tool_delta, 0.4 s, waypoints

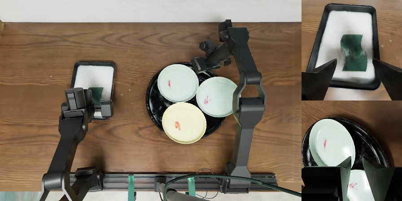R 219 844 429, -38 92 -5, 84 37 39, 22. L -240 831 269, -2 82 57, 100 0 4, 75. Camera 910, 0 95 32, 100 0 0

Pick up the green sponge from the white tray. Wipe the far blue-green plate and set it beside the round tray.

R498498543500502499502 L477503554499502501501
